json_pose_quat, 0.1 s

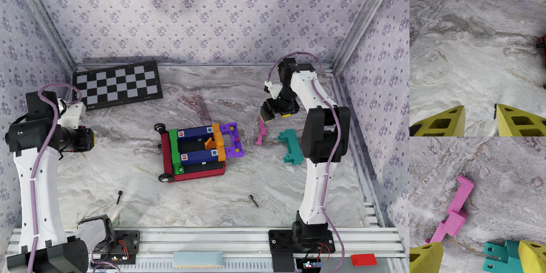R 426 -264 73, 3 10 -99, 32 -94 -9, 63. L 227 339 255, 46 0 -89, 2 -100 1, 24. Camera -170 -2 953, 50 0 -86, 0 -100 0
{"right": {"position": [0.426, -0.264, 0.073], "rotation": [0.047, -0.985, -0.162, -0.021], "gripper": 0.063}, "left": {"position": [0.227, 0.339, 0.255], "rotation": [0.001, 0.971, 0.012, 0.238], "gripper": 0.024}}

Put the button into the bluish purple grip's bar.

{"right": {"position": [0.409, -0.263, 0.096], "rotation": [0.106, -0.926, -0.356, -0.064], "gripper": 0.064}}
